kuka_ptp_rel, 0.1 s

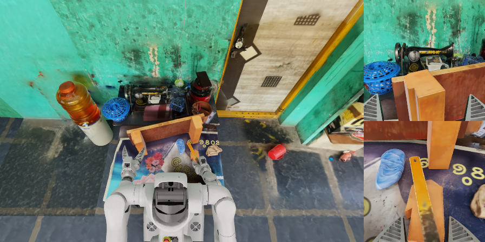R joints -97 -9 -3 -151 -1 -62 7, 338 -179 65, 64 15 -75, 22 -98 0, 60. L joints 127 -3 -8 -164 -4 16 -5, 350 257 287, 95 -1 -32, -2 -100 -2, 118. Camera -163 -19 1507, 51 -3 -86, -1 -100 3

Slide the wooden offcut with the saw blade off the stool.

R: PTP_REL {A1 0.59, A2 0.51, A3 -0.58, A4 -0.25, A5 -0.42, A6 -2.85, A7 -0.92}
R: GRIP(92.0)
